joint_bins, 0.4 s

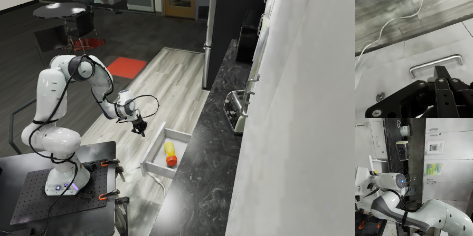R joints 65 33 -22 -134 -25 161 123, 392 298 -37, 21 -25 -94, 80 59 2, 0. Camera 401 -735 1050, 16 72 -68, 98 -22 0

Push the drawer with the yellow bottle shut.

142 171 121 150 121 135 138 0
